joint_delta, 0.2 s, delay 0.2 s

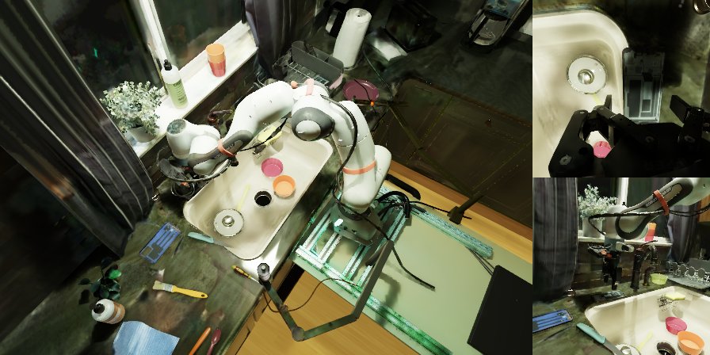R joints 7 32 24 -100 -15 131 130, 317 -593 62, 3 -1 -100, -6 -100 1, 88. Camera 652 64 1182, -41 -32 -85, -62 79 0

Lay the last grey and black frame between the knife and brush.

R508534487544483476482501
